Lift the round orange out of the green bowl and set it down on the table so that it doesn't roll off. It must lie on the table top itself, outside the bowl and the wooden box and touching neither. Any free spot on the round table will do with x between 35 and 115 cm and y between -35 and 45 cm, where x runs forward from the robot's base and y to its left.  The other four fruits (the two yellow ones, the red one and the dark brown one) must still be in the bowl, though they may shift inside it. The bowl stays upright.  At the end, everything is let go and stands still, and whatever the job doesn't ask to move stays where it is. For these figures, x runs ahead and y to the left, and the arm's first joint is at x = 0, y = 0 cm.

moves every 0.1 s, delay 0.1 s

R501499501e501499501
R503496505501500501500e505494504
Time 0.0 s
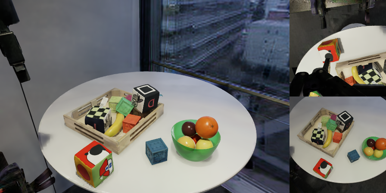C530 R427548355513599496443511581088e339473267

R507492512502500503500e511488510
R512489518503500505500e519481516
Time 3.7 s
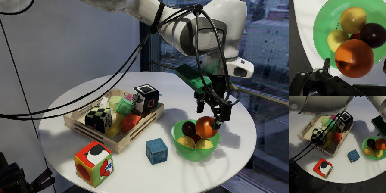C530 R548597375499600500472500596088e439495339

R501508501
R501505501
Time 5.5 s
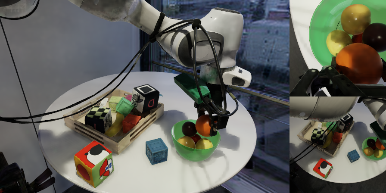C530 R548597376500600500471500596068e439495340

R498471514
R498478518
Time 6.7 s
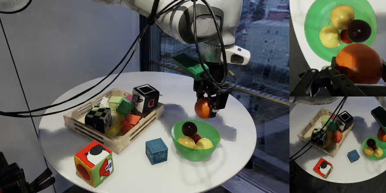C530 R547588383500600501471500596068e437494341

R497500526
R498504523500501499490
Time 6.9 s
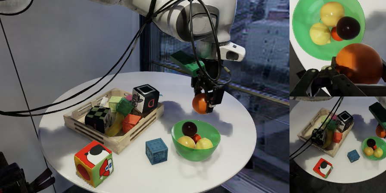C530 R546588391501600501470499596068e437495343

R499504524501501498490
R496505535502500497490
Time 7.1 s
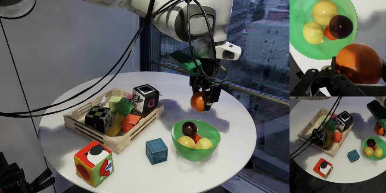C530 R546588395502600502471499596068e437497345

R496511535
R498515530501500498490
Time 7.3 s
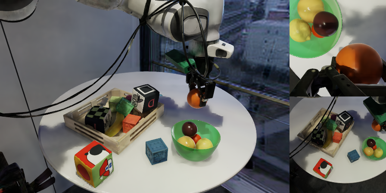C530 R544590403504600503471499596068e437500347

R500517527
R498521525502500498490
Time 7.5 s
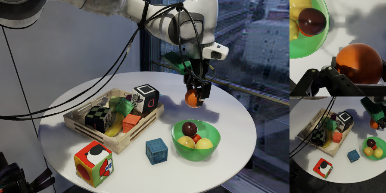C530 R544595410505600504471498596068e438505350

R498526522
R500523514501500498490
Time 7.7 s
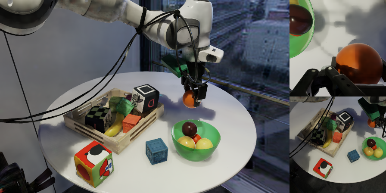C530 R544600413506600505471497596068e438508351

R501522510
R500519507
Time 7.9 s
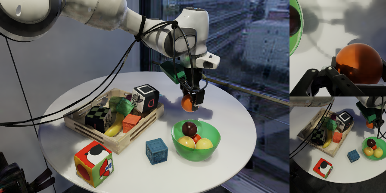C530 R544604415507600505471498596068e438511352

R500520506
R501517504
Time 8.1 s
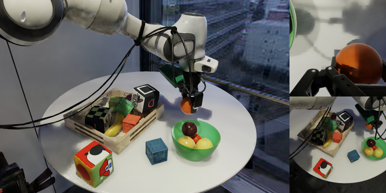C530 R544609416507600504471498596068e439513353

R500512502
R500510501
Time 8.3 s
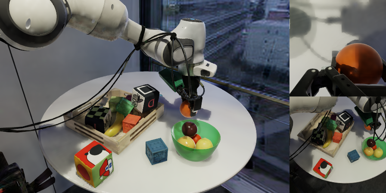C530 R543612417507600504471498596068e439515353

R500509501
R501506501
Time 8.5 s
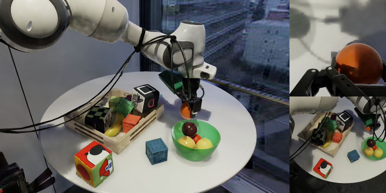C530 R543614417507600504471498596068e439516353

R501505501
R501506501
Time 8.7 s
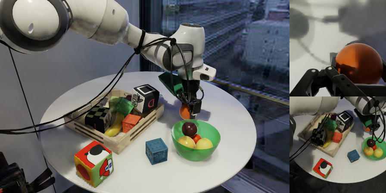C530 R544615417507600505471498596068e440517353

R500508501
R501507501
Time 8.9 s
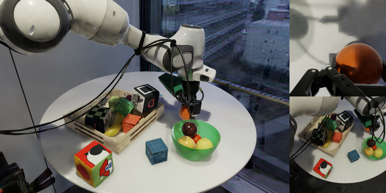C530 R543617417507600504471498596068e440518353

R500503501
hold
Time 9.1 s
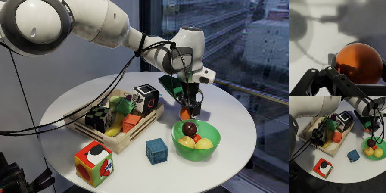C530 R544617417507600505471498596068e440518354

hold
hold
R500500501501500500520
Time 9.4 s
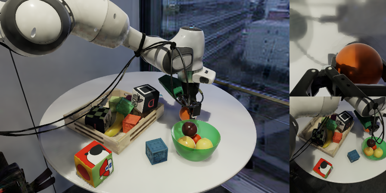C530 R543617417507600505471498596068e440518354

R500499500501500500520
R500499499500500500520
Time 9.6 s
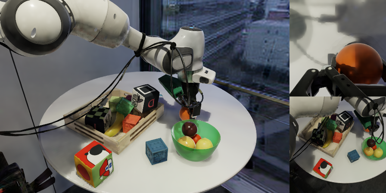C530 R544617417507600505471497596075e440518353

R500498500500500500513
R499489500500500500505
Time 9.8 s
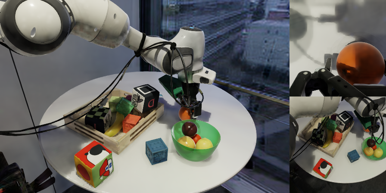C530 R544617417507600505471497596088e440518353

R498479499
R496466497
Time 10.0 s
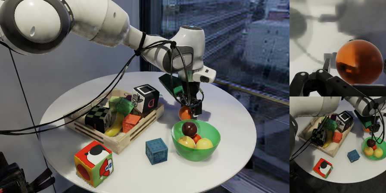C530 R544613417508600506471496596088e439515353

R495462496
R496465496
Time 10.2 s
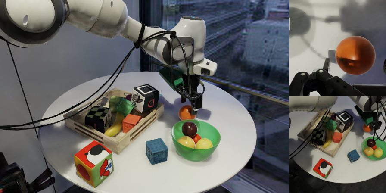C530 R543605417507600506471496596088e438510352

R496469496
R498484497
